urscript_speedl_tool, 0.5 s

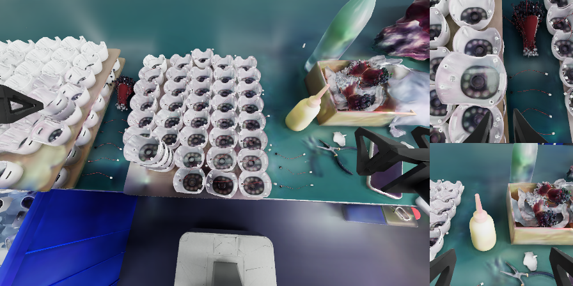R 291 234 115, 3 35 94, 100 -2 -3, 89. L -403 259 205, 6 82 57, 99 0 -10, 21. Camera 424, -2 92 40, 100 2 0

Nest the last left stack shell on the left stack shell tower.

speedl(in_tool([0.000, 0.000, 0.000, 0.00, 0.00, 0.00]), a=5) # right
rq_move(3) # right
speedl(in_tool([-0.055, 0.000, 0.023, 0.18, 0.03, 0.14]), a=5) # left
rq_move(193) # left
